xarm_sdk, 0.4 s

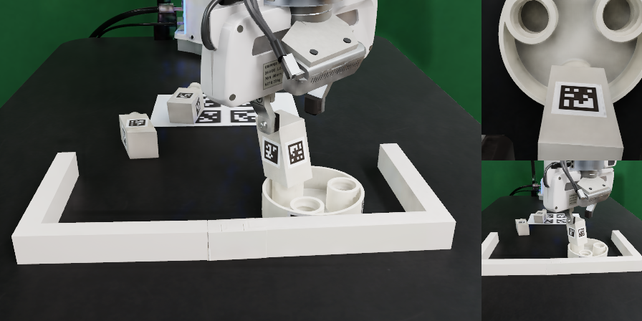R 579 26 103, -3 1 -100, 62 -79 -3, 49. Camera 1094 -73 305, -89 8 -44, 10 100 -1
arm.set_servo_cartesian([578.5, 26.2, 102.6, -178.4, 1.2, 38.0])
arm.set_gripper_position(521)

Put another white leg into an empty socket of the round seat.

arm.set_servo_cartesian([547.6, -21.5, 131.2, -167.6, 4.6, 81.7])
arm.set_gripper_position(527)
